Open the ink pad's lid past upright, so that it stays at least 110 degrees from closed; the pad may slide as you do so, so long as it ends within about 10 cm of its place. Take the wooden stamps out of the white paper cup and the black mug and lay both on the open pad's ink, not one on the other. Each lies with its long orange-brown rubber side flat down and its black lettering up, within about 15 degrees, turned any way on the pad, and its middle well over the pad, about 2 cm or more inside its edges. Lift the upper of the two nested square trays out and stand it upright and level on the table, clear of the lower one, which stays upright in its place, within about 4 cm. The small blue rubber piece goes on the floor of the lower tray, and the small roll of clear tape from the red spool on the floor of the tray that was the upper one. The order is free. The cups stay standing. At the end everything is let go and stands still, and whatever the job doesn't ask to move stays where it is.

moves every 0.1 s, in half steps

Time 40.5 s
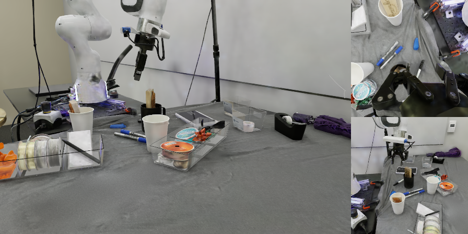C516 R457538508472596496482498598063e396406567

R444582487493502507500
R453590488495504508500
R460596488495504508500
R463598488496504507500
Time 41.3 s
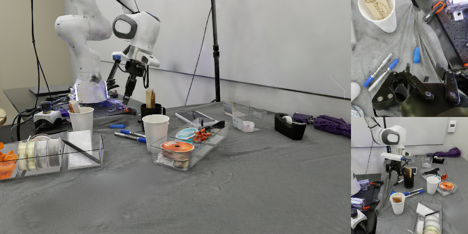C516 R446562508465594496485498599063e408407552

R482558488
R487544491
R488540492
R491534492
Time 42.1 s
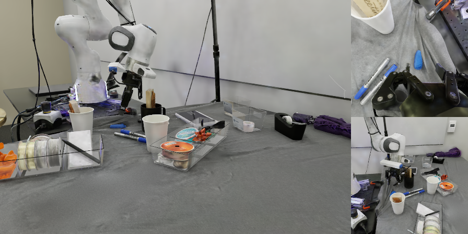C516 R441572507464593496486499599063e414410543

R495524492
R497524491
R498520492
R503514492
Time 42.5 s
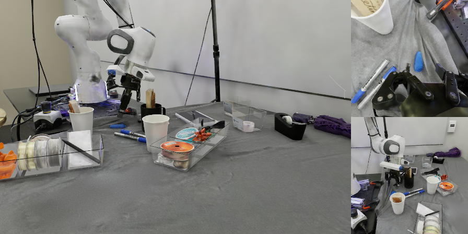C516 R440574507464593496486499599063e415411540

R505508492
R507504490
R507504490
R505504492
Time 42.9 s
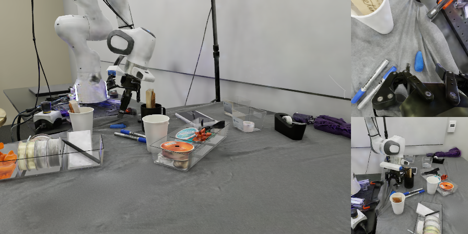C516 R441575507464593496486499599063e416412540

R504504493
R500504496
hold
hold
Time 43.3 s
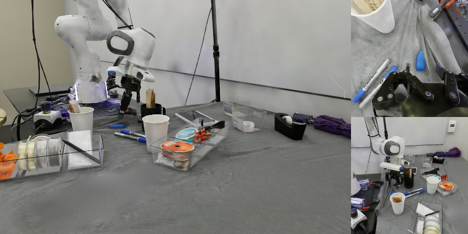C516 R441575506465594495486500599063e416412539

hold
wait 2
R500504500502500501494
R498510499502500501494
R498514499
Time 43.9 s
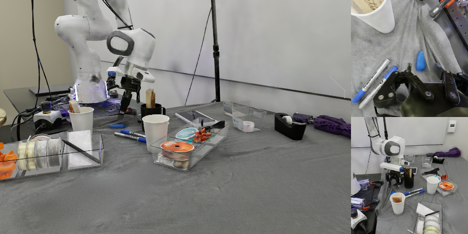C516 R441576506465593495486500599057e416412538

R497518501
R497520501
R497520501
R498520499
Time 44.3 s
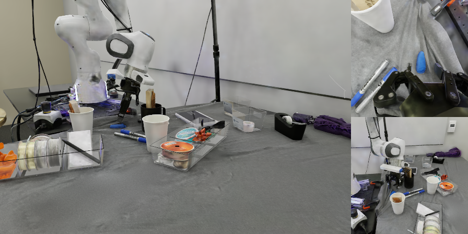C516 R440578506465593495486499599057e418414536

R498520499
R498518499
R498520499
R497520501
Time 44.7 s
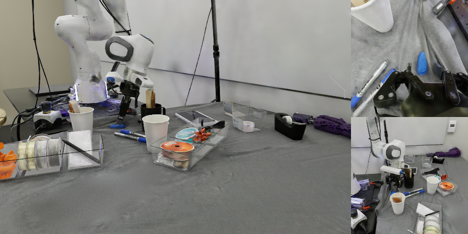C516 R440581506465594495486500599057e419415533

R497518501
R492520502
R500500500500500500500
R500500500
